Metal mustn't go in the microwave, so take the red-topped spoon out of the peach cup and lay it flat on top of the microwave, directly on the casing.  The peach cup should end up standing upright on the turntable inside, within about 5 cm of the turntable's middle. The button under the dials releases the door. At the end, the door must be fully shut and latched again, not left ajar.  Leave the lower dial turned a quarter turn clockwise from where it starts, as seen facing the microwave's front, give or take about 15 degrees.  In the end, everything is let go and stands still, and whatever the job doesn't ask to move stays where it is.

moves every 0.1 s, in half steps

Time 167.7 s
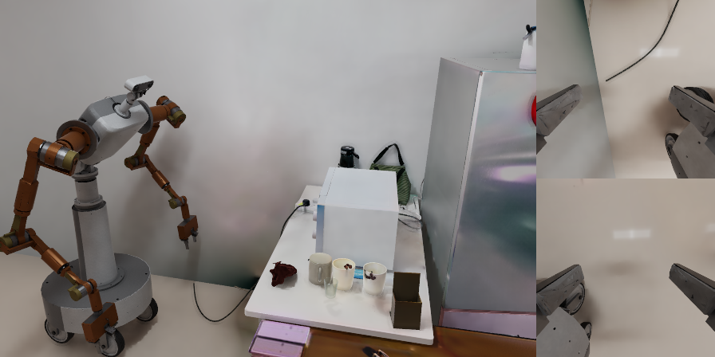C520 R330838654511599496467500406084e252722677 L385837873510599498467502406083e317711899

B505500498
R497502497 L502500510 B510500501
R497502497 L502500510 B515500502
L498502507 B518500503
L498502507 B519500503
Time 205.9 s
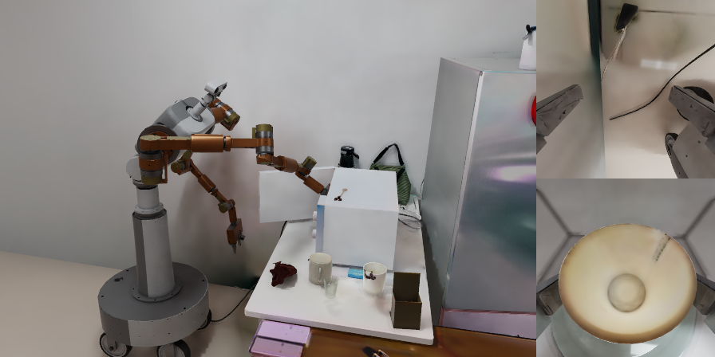C520 R592714712581557485482500402083e495630661 L455837861510599499478502402083e384711879

hold
hold
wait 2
R482498504
R466496506
R447490509
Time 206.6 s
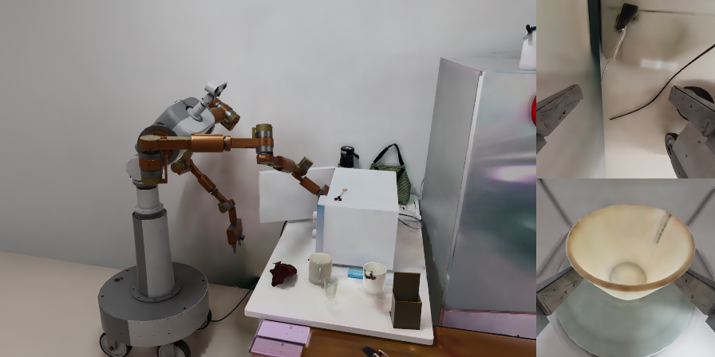C520 R586716713580558485482500402084e495628660 L455837861510599499478502402083e384711879

R428488515
R417478514500498500500
R408468510500496502500
R402458505e497460472
R399454506500496502500e496462476
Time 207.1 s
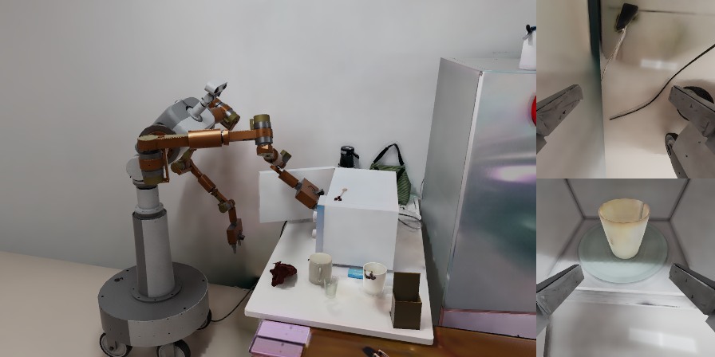C520 R562709716580559487484500401084e495619656 L455837861510599499478502402083e384711879

R427468505
R455476503500496500500
R480490501
R496498499
hold
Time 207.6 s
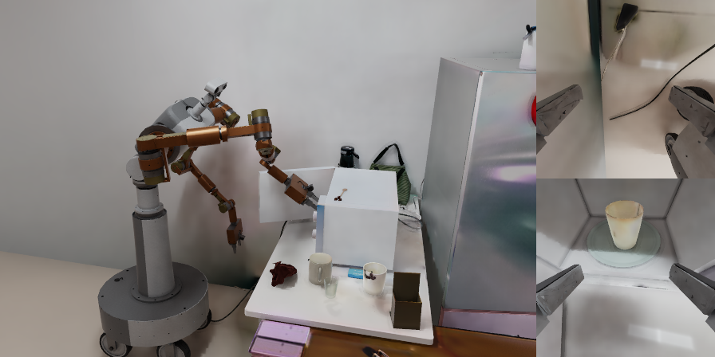C520 R553705716580560489486500401084e494614654 L455837861510599499478502402083e384711879

hold
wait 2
R490492502499502504494
R478484503500502510494
R458466506504502517481
R442452508504502526483
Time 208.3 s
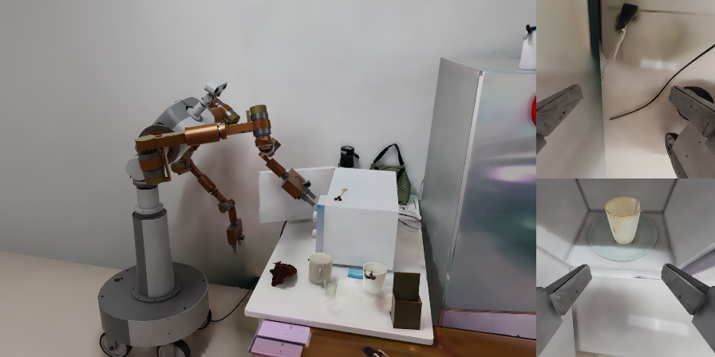C520 R547699717573568489485500401066e493610652 L455837861510599499478502402083e384711879

R438444509505502528477
R438444509504504526481
R440446515504504526477
R443450518506502525481
R442452524506504523482
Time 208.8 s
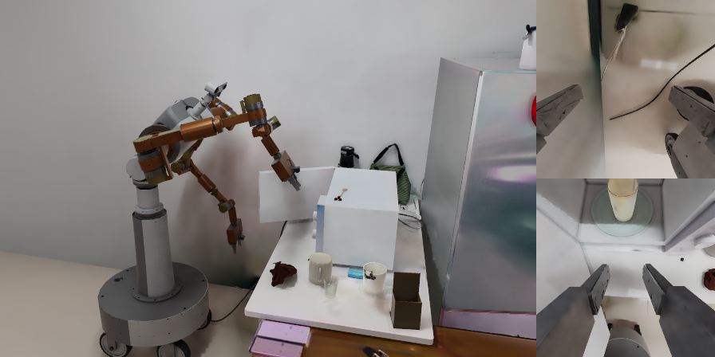C520 R530686721554584490482500402027e490600649 L455837861510599499478502402083e384711879

R440450531506504523486
R432448551504504526487
R426444569505506528490
R430452583506508523488
R432458595505510521491
